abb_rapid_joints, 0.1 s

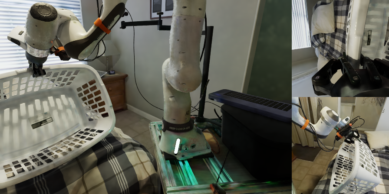R joints 1 -6 -7 -131 -73 145 7, 605 -146 360, 50 -59 -63, -45 44 -78, 34. Camera 188 656 513, -9 -94 -34, -100 9 0
MoveAbsJ [0.8,-6.1,-7.0,-131.1,-73.1,144.6,7.0], vmax, fine, tool0;
g_MoveTo 33.6;

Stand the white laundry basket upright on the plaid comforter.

MoveAbsJ [3.0,-8.3,-9.3,-125.5,-45.8,139.9,-20.8], vmax, fine, tool0;
g_MoveTo 0.4;
